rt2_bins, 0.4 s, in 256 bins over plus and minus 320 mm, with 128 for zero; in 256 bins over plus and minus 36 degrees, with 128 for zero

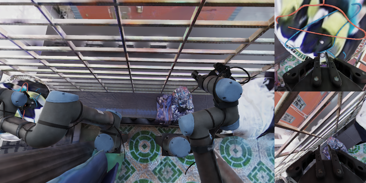R 366 -284 423, 46 3 -89, -57 -76 -32, 30. L 247 796 153, 0 0 -100, 97 23 0, 20. Camera 76 1 1200, 26 4 -96, 4 -100 -3

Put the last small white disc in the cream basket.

0 128 128 128 128 128 128 167 126 130 128 129 129 130 255
